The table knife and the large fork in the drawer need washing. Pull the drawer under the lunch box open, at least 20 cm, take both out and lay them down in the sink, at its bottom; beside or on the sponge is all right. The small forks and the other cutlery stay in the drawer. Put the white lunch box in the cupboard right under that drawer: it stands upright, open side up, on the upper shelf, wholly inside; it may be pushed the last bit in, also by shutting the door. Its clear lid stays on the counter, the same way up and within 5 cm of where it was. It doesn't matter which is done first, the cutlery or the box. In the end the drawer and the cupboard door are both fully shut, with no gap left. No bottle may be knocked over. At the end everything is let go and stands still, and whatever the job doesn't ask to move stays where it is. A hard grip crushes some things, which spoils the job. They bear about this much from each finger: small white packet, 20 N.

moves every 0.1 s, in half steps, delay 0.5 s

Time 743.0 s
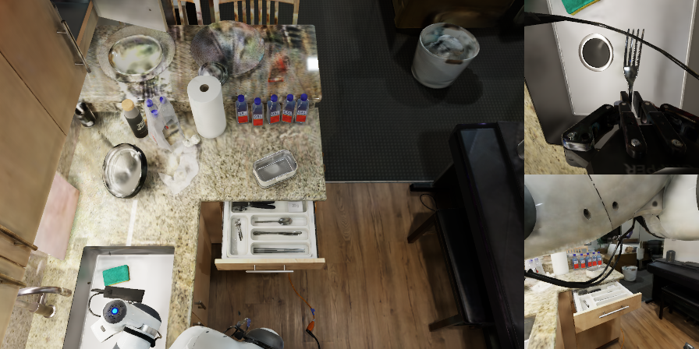C563 R371886293479598503597521492010e494793252

R504498498
R504498498
R504498498
R504498498
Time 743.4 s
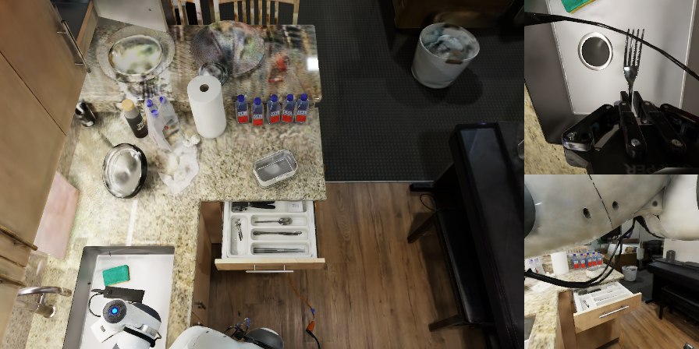C563 R371886292479598502597521492010e494793252

R504500500
R504500500
R504502500
hold
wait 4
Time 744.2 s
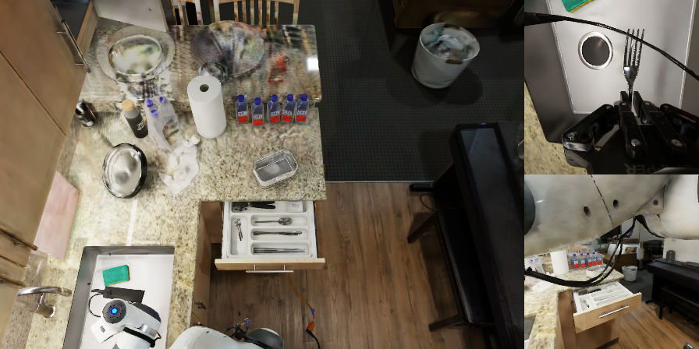C563 R371886292479598502597521492010e494792252

hold
R496528502
R493556503
R488584503
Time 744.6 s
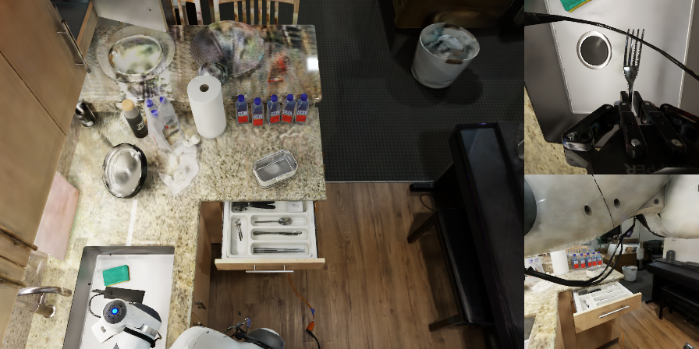C563 R371886292480598502598520492010e494792252

R480604504
R474614505
R472592506
R469588505
R466584506
R462592508502500505490
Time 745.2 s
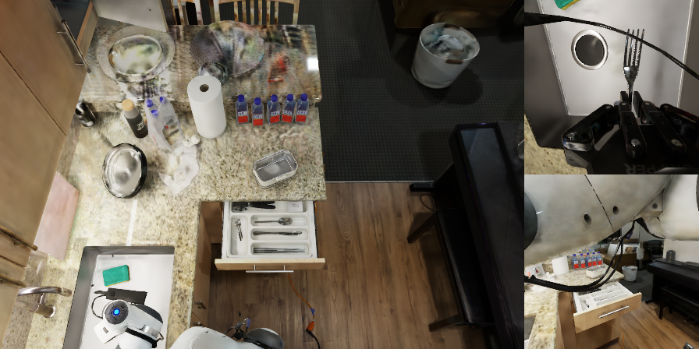C563 R373893291481598501598519492010e493795252

R462578508502500505490
R462586508502500505490
R462590508502500505490
R462588508502500505490
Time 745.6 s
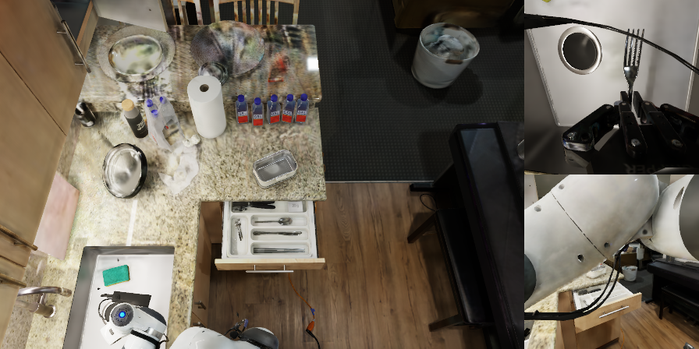C563 R373907291482598501598518491010e490801253

R464584507503500507490
R466578508503500507490
R468554507503500507490
R470534507502498505490
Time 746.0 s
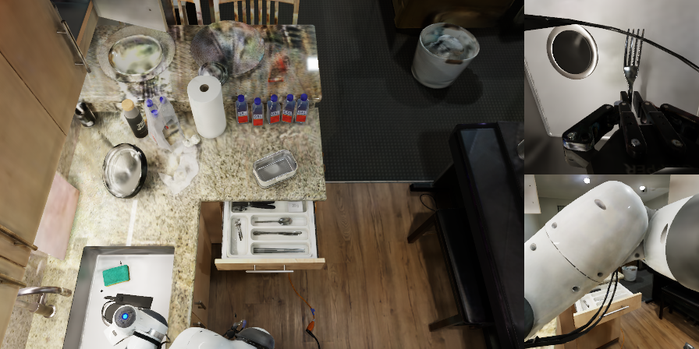C563 R372918291482598501598518491010e488809254

R473518508502498505490
R475510507
R478508505502500505518
R480510504502500504518
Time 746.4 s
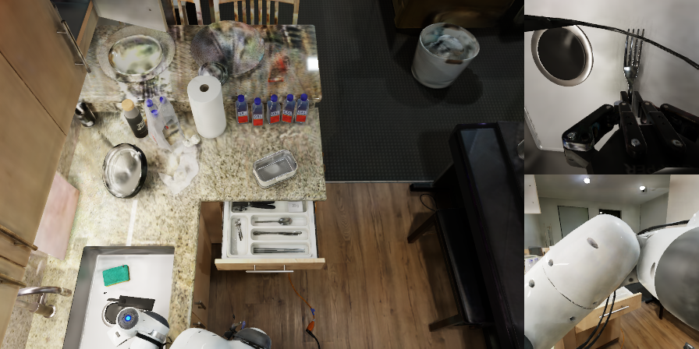C563 R371929291482598501598518491010e486816254

R484512503502500504518
R486508502502500504509
R495478502
R501446502
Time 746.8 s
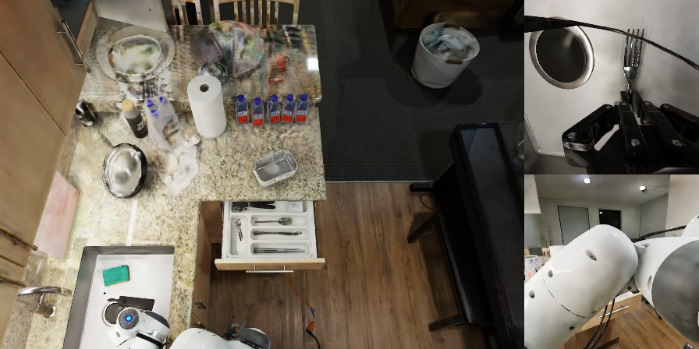C563 R370929291481598501598519492010e485819254

R512400501
R522362499
R538338496
R553330492497500493500
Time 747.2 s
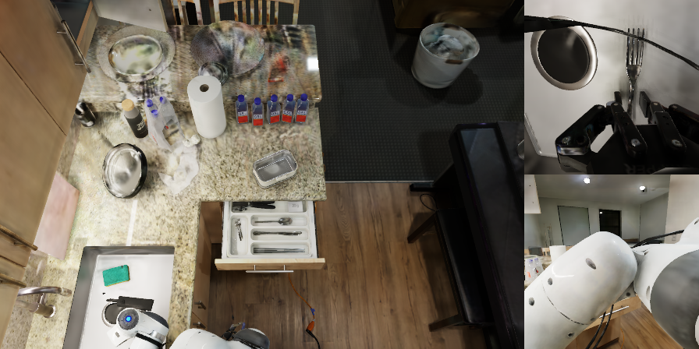C563 R368931292480598502598520492028e485820254

R564330491495500489500
R570334491495502489500
R572340490495502489500
R571344488496502491500
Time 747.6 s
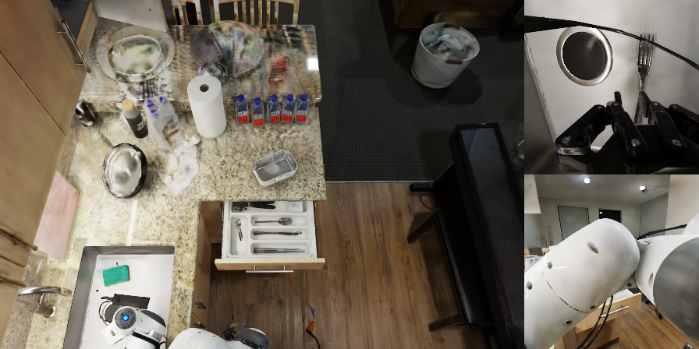C563 R364917293475597503597525493028e486814254

R564392487496502491500
R558438487496502491500
R552480488496502491500
R544502491496502491500
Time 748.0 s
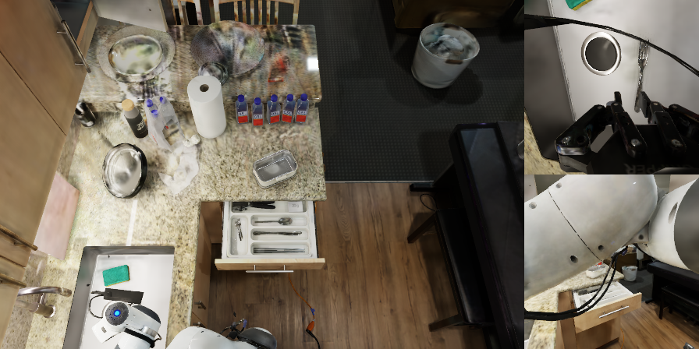C563 R366892293475597503597525493028e491800253

R541506493497502493500
R537500495497502493500
R532496494498502495500
R528496494
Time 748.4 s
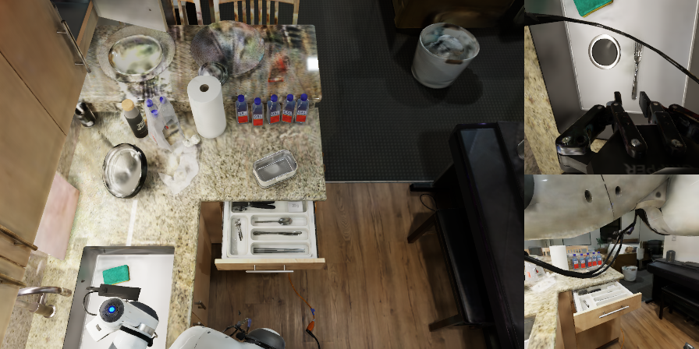C563 R369877293476597503597524493028e495791252

R519498494
R511502495
R504504498
R497506499
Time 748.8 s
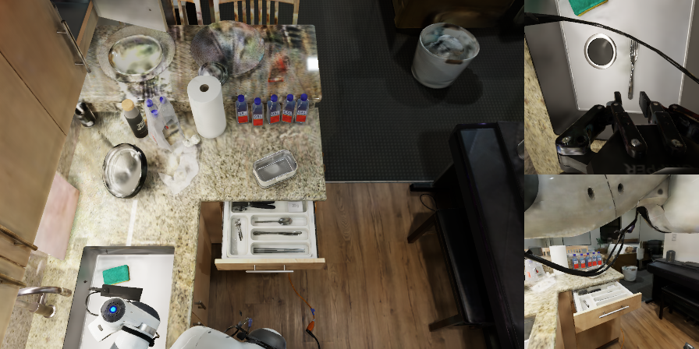C563 R371878293478598502597522492028e496789251

R496504500
R494502501
R492500501
R492500501
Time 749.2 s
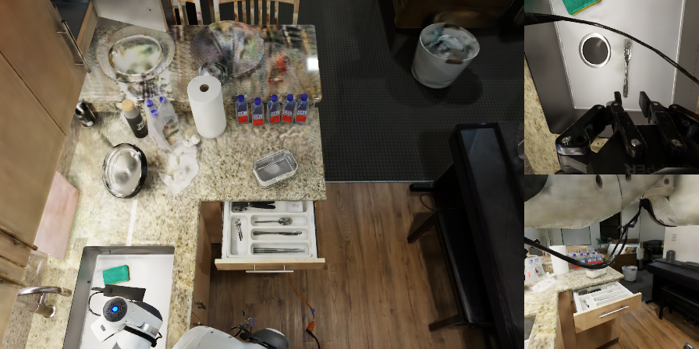C563 R374878292480598501598520492028e498787251

R492500501
R492500501
R492500501
R492500501
R492502501
R494502501
R494504501
R496504500
R496504500
hold
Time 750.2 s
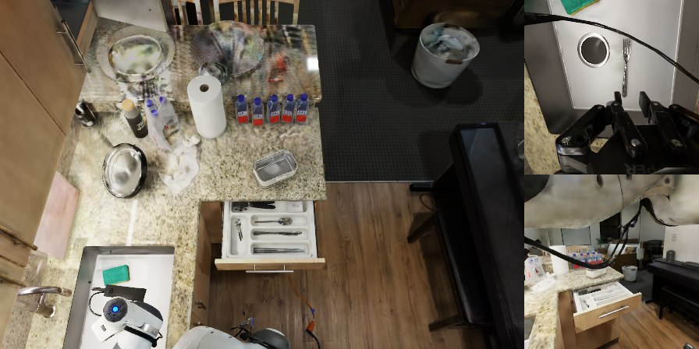C563 R374878292480598501598520492028e498787251

hold
hold
hold
hold
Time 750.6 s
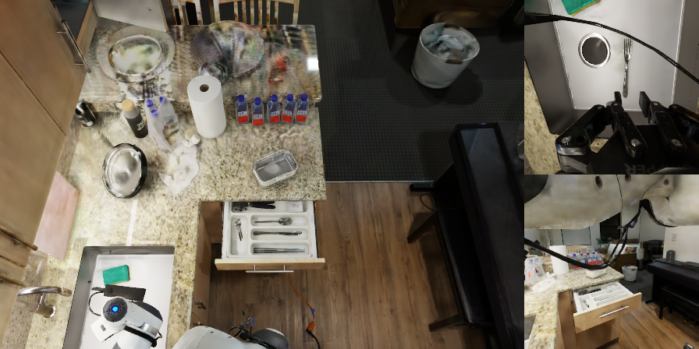C563 R374878292480598501598521492028e497787251

hold
R510502517500504500500e503498507
R534512566499516498500e511500524
R573528640498534495500e520502550
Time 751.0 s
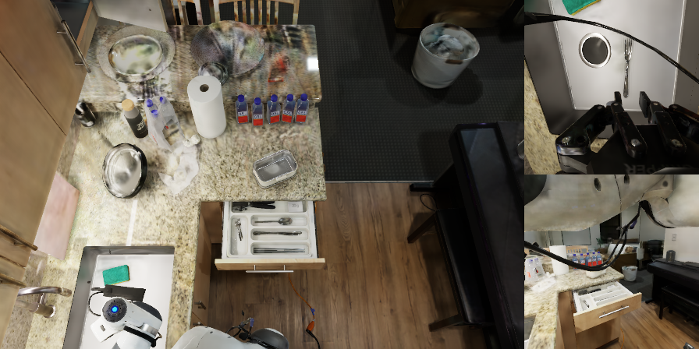C563 R374878292479598501597521492028e497788252

R626546720494554492500e535504579
R612542684497544493500e531502565
R653552717494556492500e544502579
R699560736493572490500e559500590
R661546676494556492500e549498566
R714554707494568492500e566498580
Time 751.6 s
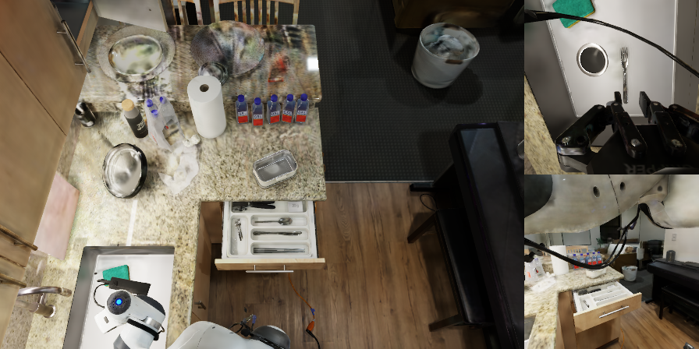C563 R380881306481598503596519478028e499788256

R650536630495548493500e549494551
R708548659494564492500e568496564
R772560679493580490500e588498575
R724548639494562492500e574496559
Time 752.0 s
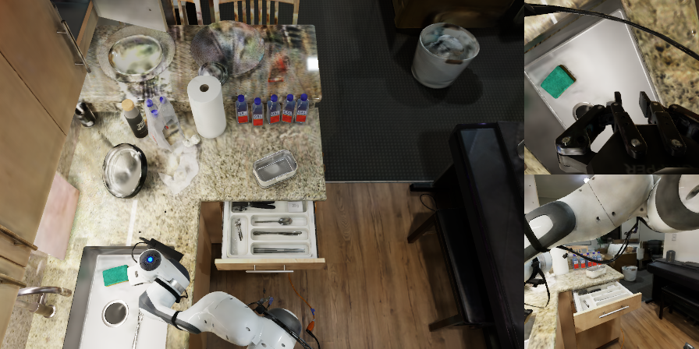C563 R405889342486599505585514448028e505790269

R769554643494570492500e592498564
R785554625494576492500e600498558
R710540580498558495500e574494539
R724542571496558495500e582494536
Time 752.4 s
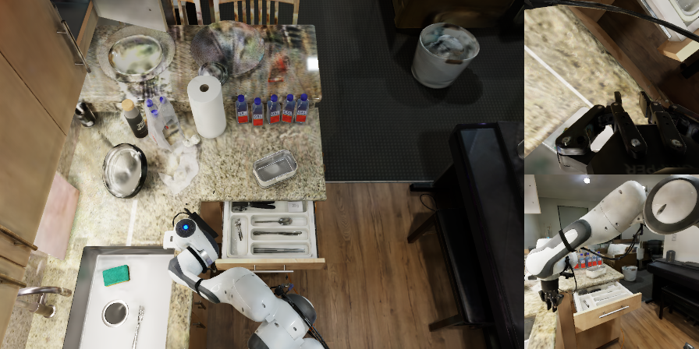C563 R434896368492600504563509423028e515791280

R713538552495556493500e577494529
R701536538495552493500e572494525
R657528524498538495500e557494516
R593516507500522496500e534492507
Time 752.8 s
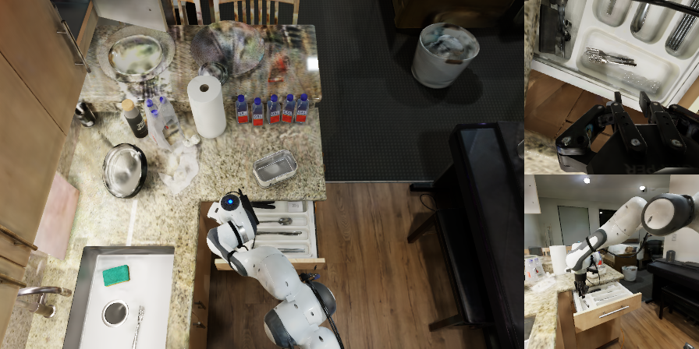C563 R476904391497600502531503405028e528792290

R538506496500510496500
R504500489
R497500488
R502498490
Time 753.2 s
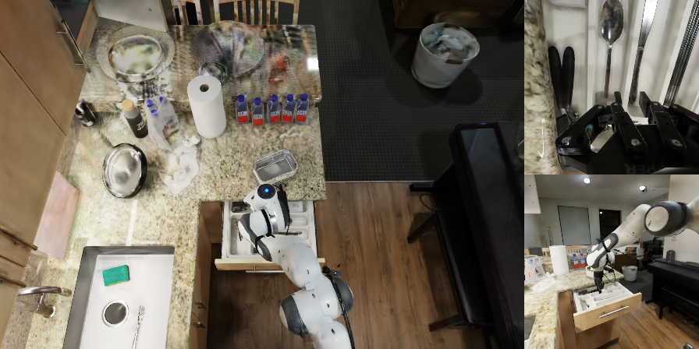C563 R506909399498600499505499400028e538793295

R508498492
R508498492
R506498493
R504496494
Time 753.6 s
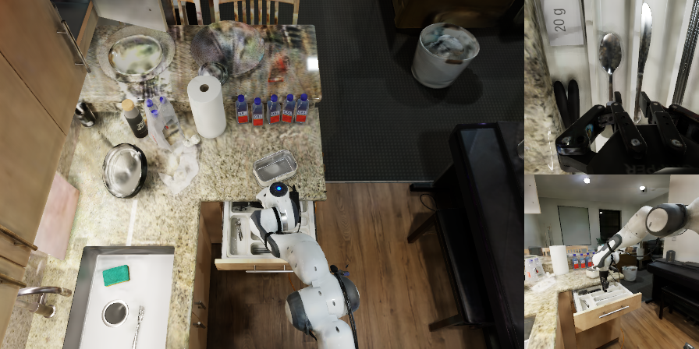C563 R510910399498600499500499400028e541793296

R502494495
R503494497
R501494497
hold
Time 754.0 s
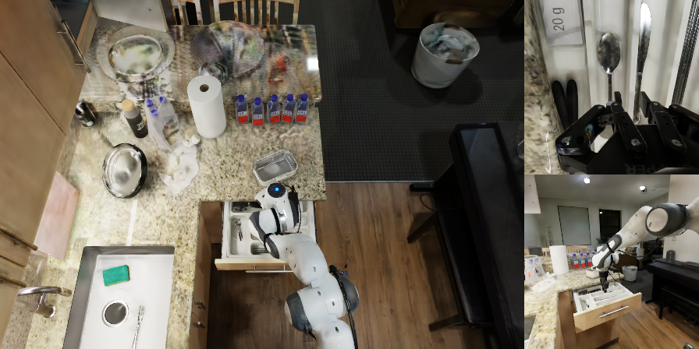C563 R511911399500600499500499400028e541793296

hold
hold
hold
hold
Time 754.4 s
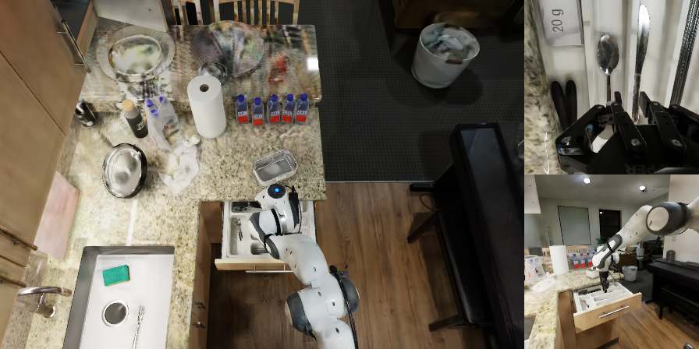C563 R511910398500600500500500400028e541792295

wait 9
R497514503
R493524505
R493542505
R494550507
R496546506
R497542508
R496534511
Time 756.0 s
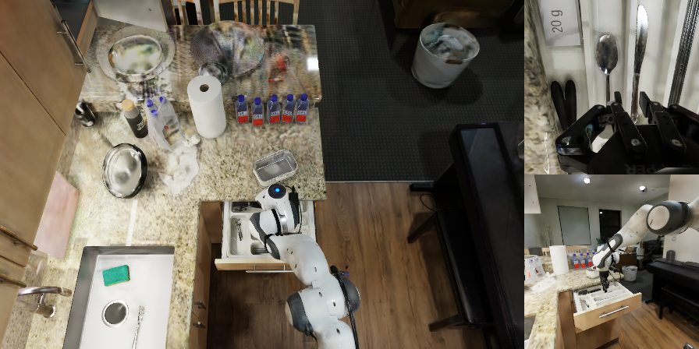C563 R511910398500600499500499400028e541792295

R496528511
R496520511
R496516511
R496512511
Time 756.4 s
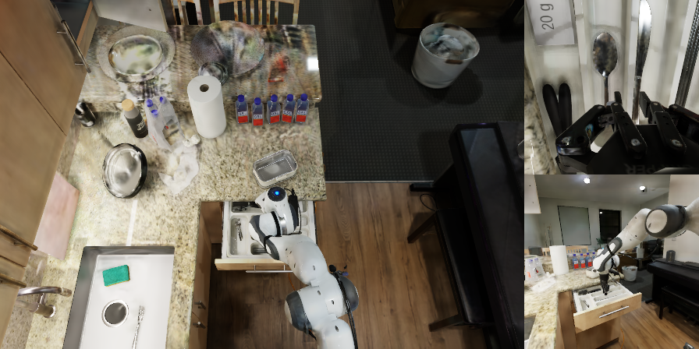C563 R511917397500600499500499400028e541795297

R496510511502500499488
R496510511502500499488
R496512511502500499491
R496514511
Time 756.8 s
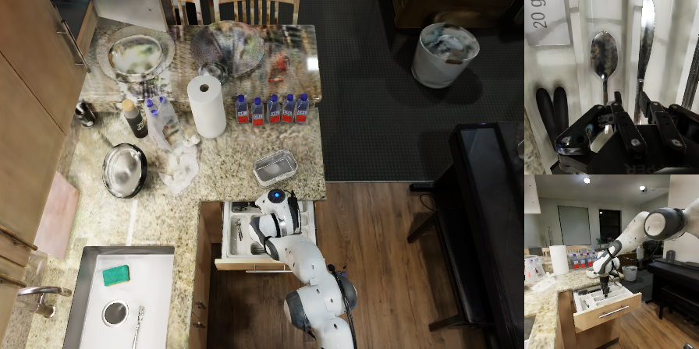C563 R511920397500600499500499400028e540797298

R495516509
R497520508
R495516509
R496512511
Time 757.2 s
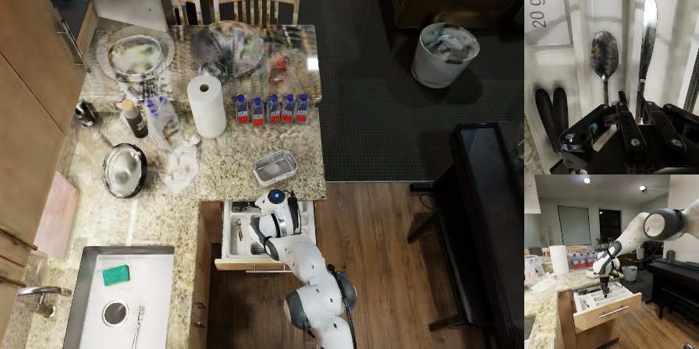C563 R511921398500600500500500400016e540797298

R496508511
R498508510
R497508508
R497508508
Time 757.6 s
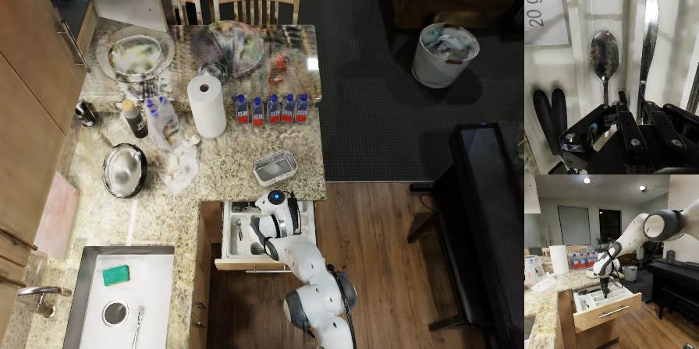C563 R511922398500600500500500400016e540798298

R497508508
R498508505
R499508503
R500508500
R499508498
R501508497
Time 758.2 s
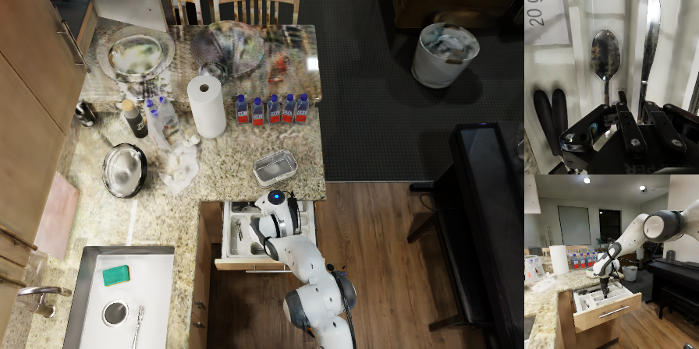C563 R510922398500600500500500400016e540798298

R501508497
R500510496497500499522
R501510493497500499522
R501510493497500499519
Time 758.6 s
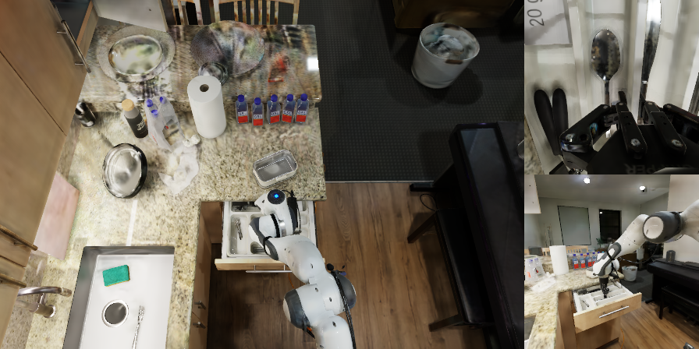C563 R510922399500600501500501400016e540799299

R501510488497500499511
R503508488
R503508488
R503508488
R503508488
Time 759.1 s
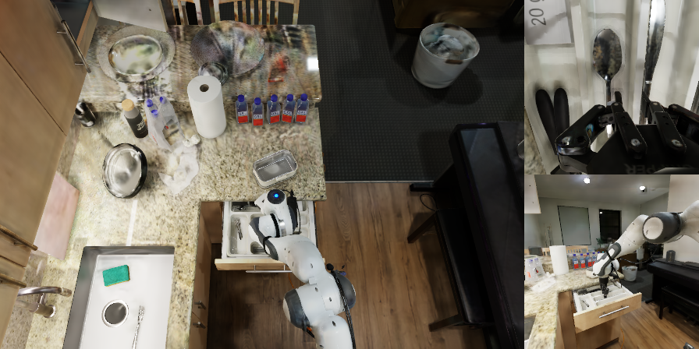C563 R510922400500600501500501400036e540799299

R501502488
R502498490
R501488493
R503480497
R503480497497500499477
R503482497497500499477
R503484497497500499480
R504486498497500499490
R502486499
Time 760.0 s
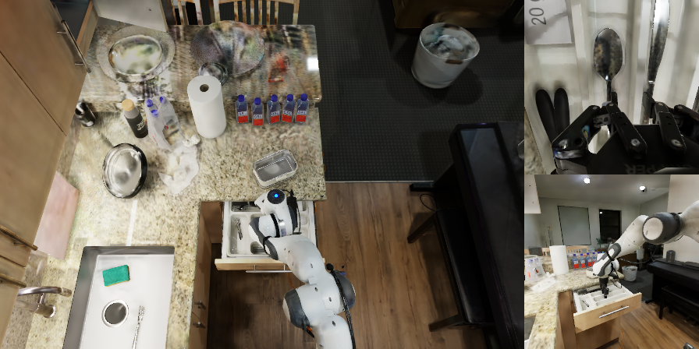C563 R510923400500600501500501400038e540800299

R503484501
R502488499
R502494499
R502498499
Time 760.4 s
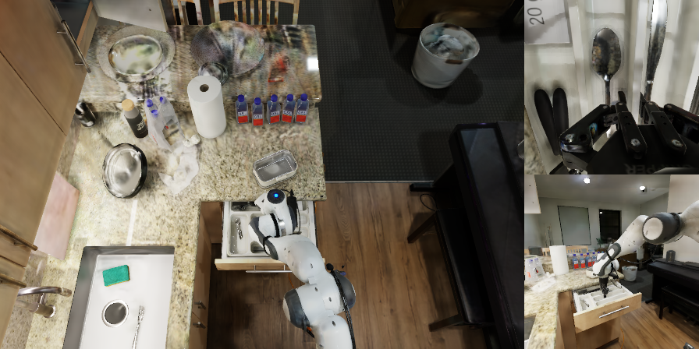C563 R510922400500600501500501400015e540800299

R502504499
hold
hold
hold
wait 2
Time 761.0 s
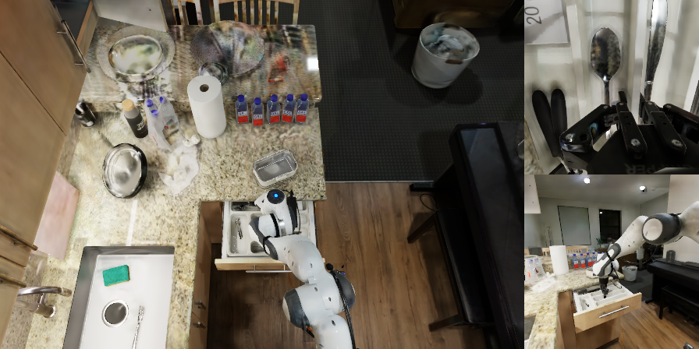C563 R510923400500600501500501400016e540800299

R503500497498500501522
R502500495498500501522
R502500490498500501519
R502500486498500501511
R502498486
R502496486
R502488486
